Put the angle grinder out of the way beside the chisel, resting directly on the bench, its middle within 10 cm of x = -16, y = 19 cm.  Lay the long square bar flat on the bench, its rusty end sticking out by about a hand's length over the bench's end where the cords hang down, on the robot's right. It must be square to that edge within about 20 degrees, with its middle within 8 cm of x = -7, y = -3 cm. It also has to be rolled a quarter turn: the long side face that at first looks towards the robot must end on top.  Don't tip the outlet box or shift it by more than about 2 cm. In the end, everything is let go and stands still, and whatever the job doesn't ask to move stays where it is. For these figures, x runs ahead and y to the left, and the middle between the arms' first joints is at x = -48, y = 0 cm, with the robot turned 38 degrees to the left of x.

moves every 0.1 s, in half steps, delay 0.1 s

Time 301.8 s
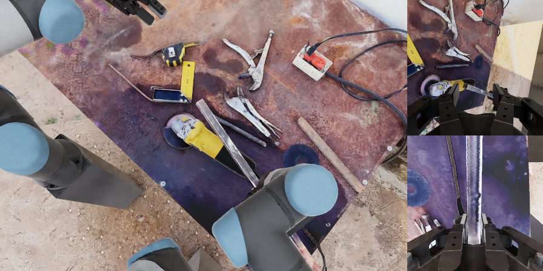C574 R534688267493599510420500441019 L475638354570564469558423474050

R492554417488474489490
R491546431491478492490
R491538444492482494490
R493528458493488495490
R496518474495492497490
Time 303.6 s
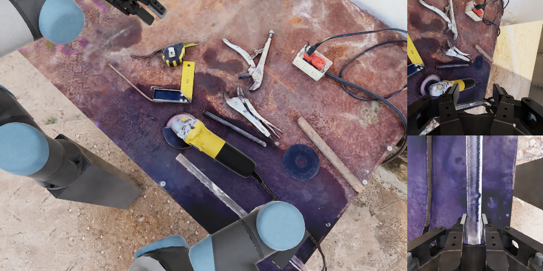C574 R532702249500600500434500425019 L475638354570564469558423474050

R500530500
R500530500
R500530500
R500530500
R500530500
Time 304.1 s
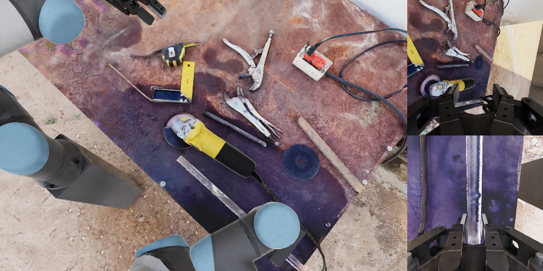C574 R532709249500600500434500425019 L475638354570564469558423474050

R500530500
R500530500
R500530500
R500530500
R500530500
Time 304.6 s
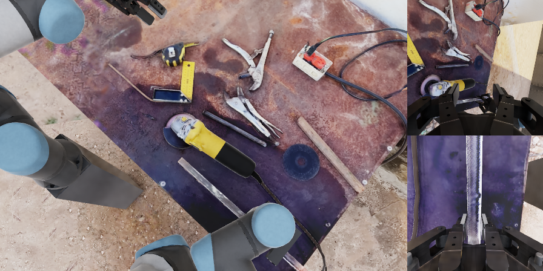C574 R532715249500600500434500425019 L475638354570564469558423474050

R499530498
R499528498
R500522500
R500518500
R500510500500500500531
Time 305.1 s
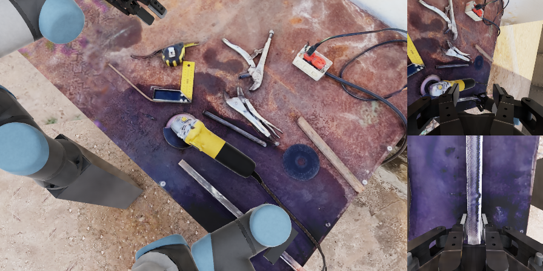C574 R532721249500600500434500425019 L475638354570564469558423474050

R500504500500500500531
R500500500500500500531
R500500500500500500521
R500500500500500500509
hold
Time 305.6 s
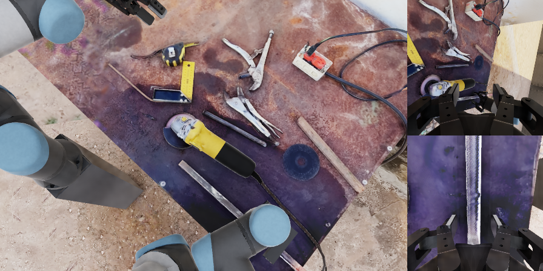C574 R532722249500600500434500425050 L475638354570564469558423474050

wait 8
R500468500
R500434500
R501396502
R501384502
R501388502
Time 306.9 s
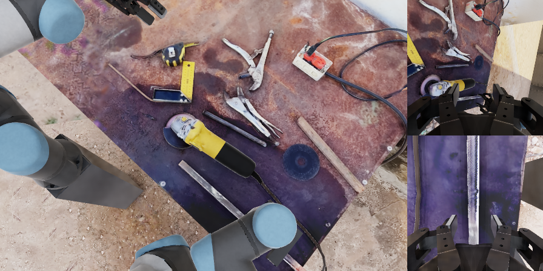C574 R532710249500600500434500425050 L475638354570564469558423474050

R500400500
R500444500
R500476500
hold
hold
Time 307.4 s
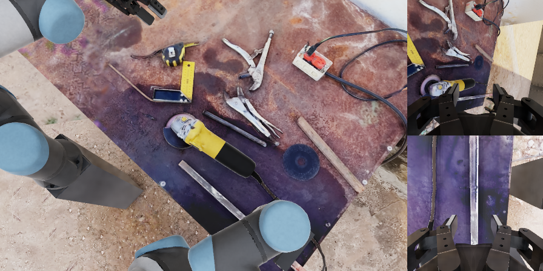C574 R532695249500600500434500425050 L475638354570564469558423474050

hold
hold
hold
hold
hold
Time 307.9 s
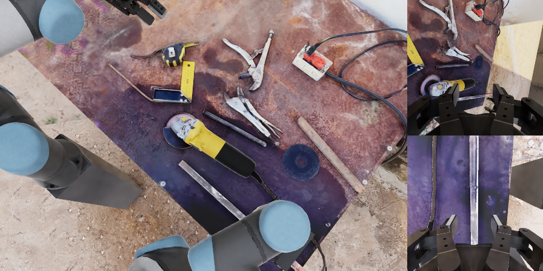C574 R532695249500600500434500425050 L475638354570564469558423474050

hold
hold
hold
hold
hold
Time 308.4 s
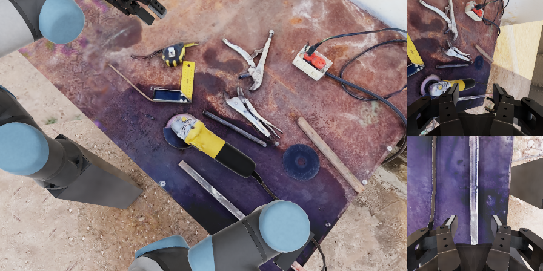C574 R532695249500600500434500425050 L475638354570564469558423474050

done
